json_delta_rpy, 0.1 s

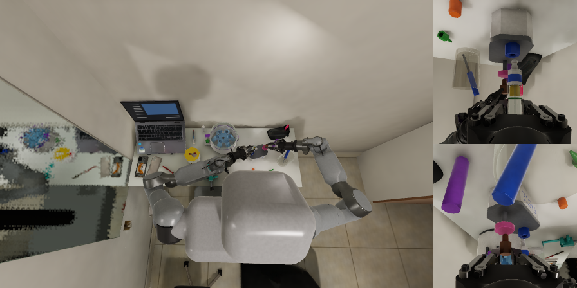R 462 -263 143, 21 80 -57, -97 26 1, 20. L 437 -170 169, 47 -82 -32, 87 50 1, 24. Camera 29 41 1296, 36 2 -93, 2 -100 -2

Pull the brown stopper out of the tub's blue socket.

{"right": {"grip": 0.00}, "left": {"position": {"x": -1.6, "y": 0.4, "z": -1.4}, "grip": 0.00}}
